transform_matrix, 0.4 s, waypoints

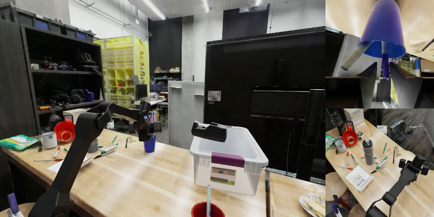R 608 133 122, 74 28 -61, -43 90 -11, 23. Camera -113 -427 442, 83 52 -19, 53 -85 0
matrix: -0.517 -0.429 0.741 0.608 -0.344 0.897 0.280 0.133 -0.784 -0.110 -0.611 0.122; gripper: 0.023

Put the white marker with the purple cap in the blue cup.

matrix: -0.517 -0.425 0.744 0.602 -0.343 0.898 0.274 0.130 -0.784 -0.114 -0.610 0.133
